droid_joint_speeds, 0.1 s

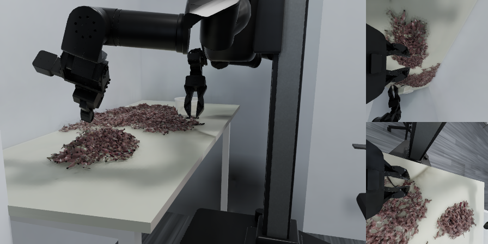R joints 27 -32 28 -139 49 32 77, 148 -58 55, -6 50 -86, 99 13 0, 20. L joints 17 48 29 -97 57 75 -48, 338 364 132, 40 -73 -55, -14 -64 75, 34. Camera -164 1203 304, 26 -94 -21, -96 -27 1

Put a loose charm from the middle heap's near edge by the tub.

[0.00, 0.00, -0.01, 0.00, 0.00, 0.00, 0.00, 1.00, 0.04, 0.03, 0.09, -0.02, 0.02, 0.03, -0.01, 0.57]
